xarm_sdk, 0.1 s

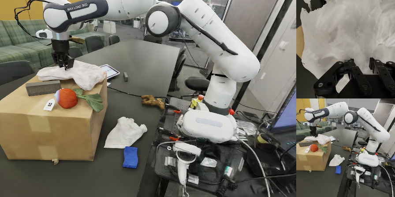R 785 44 301, -1 0 -100, -99 17 1, 32. Camera 192 656 651, 16 -84 -52, -95 -27 15
arm.set_servo_cartesian([785.2, 44.2, 300.6, 179.6, -0.2, -99.5])
arm.set_gripper_position(324)

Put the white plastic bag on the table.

arm.set_servo_cartesian([785.2, 44.2, 312.9, 179.9, -0.1, -99.5])
arm.set_gripper_position(0)
